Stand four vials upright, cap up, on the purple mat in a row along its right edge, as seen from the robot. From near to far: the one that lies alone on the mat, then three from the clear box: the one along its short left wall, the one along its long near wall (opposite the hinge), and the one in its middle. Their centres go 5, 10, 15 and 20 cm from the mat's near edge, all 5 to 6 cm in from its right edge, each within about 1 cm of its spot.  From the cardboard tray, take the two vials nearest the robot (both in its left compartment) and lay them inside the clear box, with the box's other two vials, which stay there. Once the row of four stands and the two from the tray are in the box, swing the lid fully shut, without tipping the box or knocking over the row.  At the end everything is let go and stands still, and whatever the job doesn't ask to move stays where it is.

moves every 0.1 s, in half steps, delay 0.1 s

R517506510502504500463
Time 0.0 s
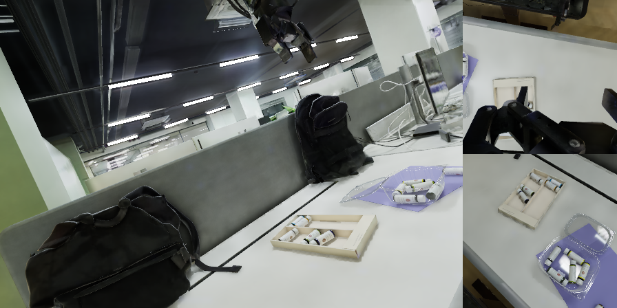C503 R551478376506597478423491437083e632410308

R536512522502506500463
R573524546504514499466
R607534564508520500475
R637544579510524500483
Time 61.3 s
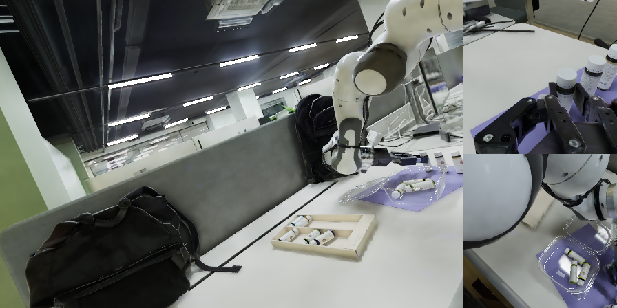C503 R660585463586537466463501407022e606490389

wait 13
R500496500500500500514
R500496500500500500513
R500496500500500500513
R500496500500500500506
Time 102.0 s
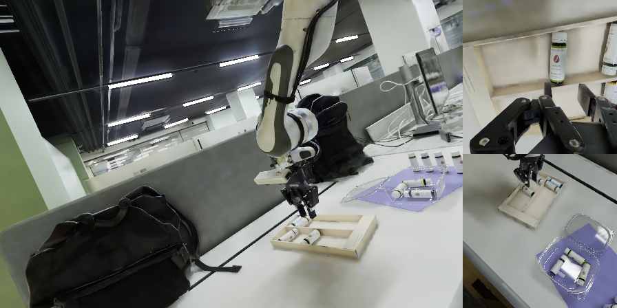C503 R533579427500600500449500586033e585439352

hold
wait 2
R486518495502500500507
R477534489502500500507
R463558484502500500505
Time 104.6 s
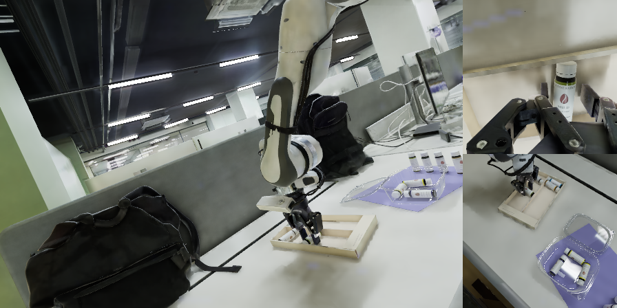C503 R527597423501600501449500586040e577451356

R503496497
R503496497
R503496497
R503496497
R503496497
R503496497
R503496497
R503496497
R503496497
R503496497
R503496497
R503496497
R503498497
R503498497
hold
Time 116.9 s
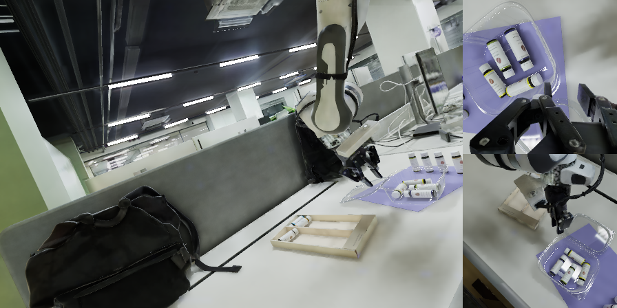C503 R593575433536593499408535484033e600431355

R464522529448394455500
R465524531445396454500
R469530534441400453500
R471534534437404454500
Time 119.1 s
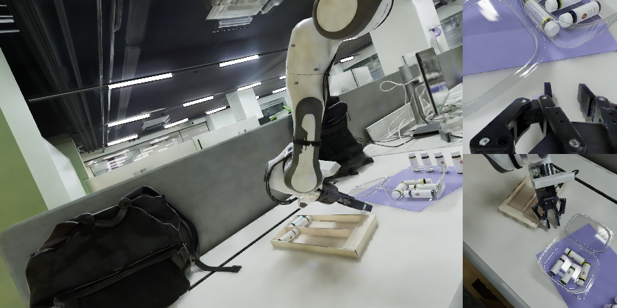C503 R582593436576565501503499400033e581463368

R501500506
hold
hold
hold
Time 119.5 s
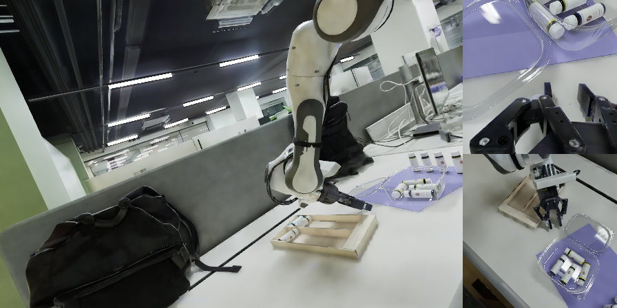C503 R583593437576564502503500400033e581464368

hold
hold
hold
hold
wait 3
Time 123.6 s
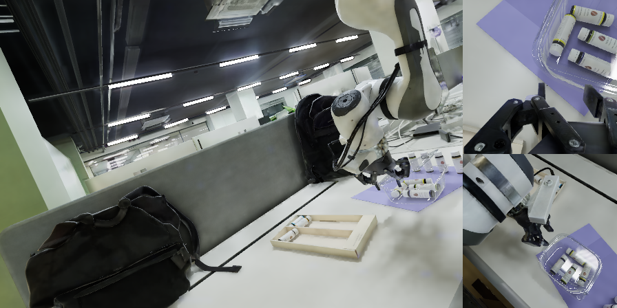C503 R598579424532584544582499442046e606425351

R458464481
R465422476508502498500
R475384467516504490500
R487356456525506484500
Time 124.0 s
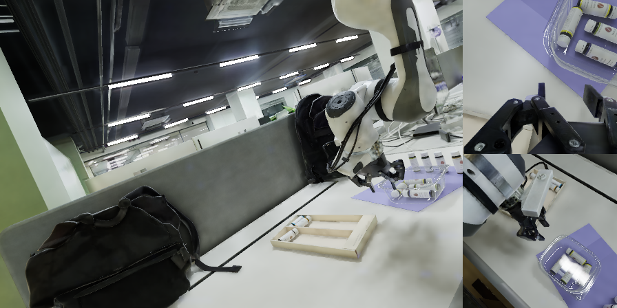C503 R592576422532583546582500442046e605424348

R495342446528506479500
R501354446526506481500
R506372449522506482500
R512404456516506488500
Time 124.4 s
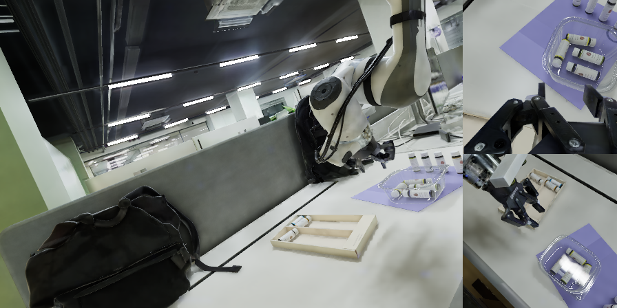C503 R589557418542570558580501441046e611416335

R512430464508506492500
R512458474503504497500
R510476481
R508488484
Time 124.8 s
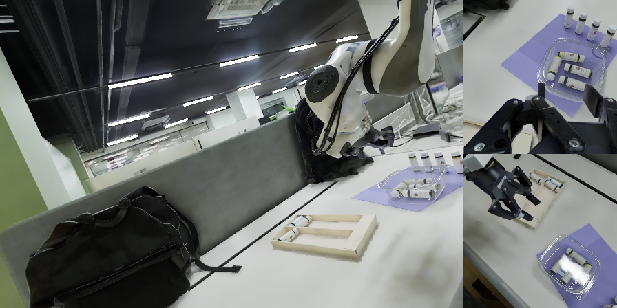C503 R590547415546563562580501440046e617413328

R504490484
R503492487
R501490489
R502492491
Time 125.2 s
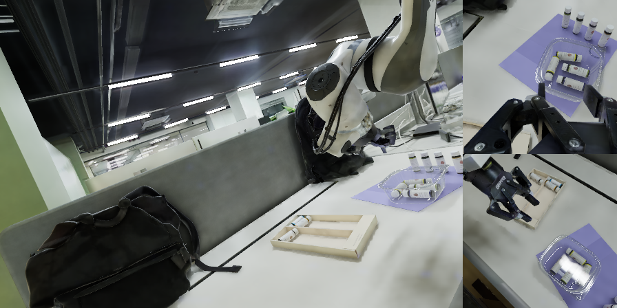C503 R590547414546564561579502439046e618412327

R501494496
hold
hold
hold
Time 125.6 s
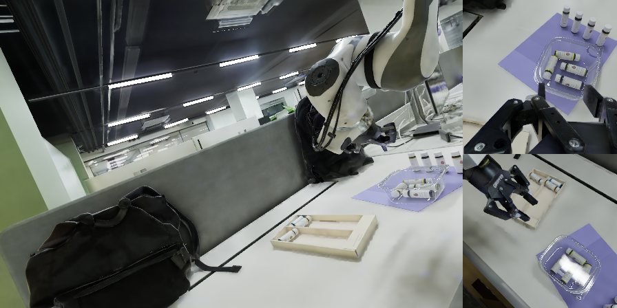C503 R591545413546565561579501439046e619412326

hold
hold
hold
hold
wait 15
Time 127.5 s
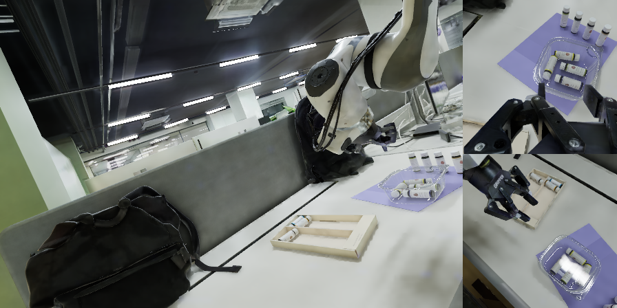C503 R591546413546565561579501439046e619412326

hold
hold
hold
hold
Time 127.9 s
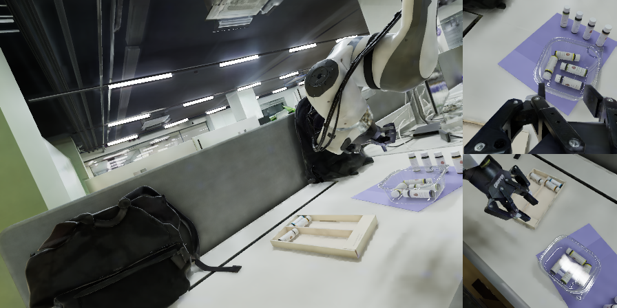C503 R591546413546565561579501439046e619412326

hold
hold
hold
hold
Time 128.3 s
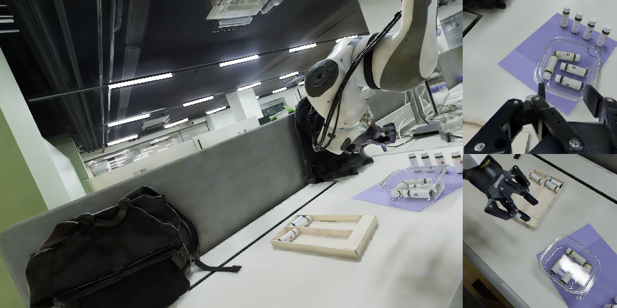C503 R591546413546565561579501439046e619412326

hold
hold
hold
hold
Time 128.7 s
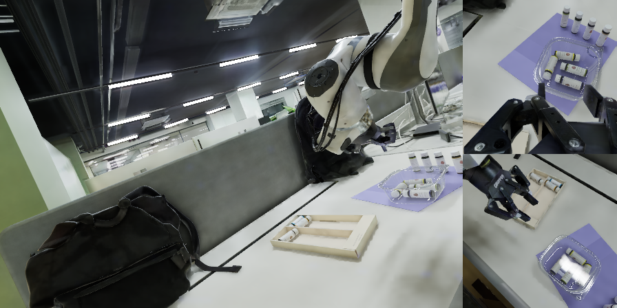C503 R591546413546565561579501439046e619412326

done
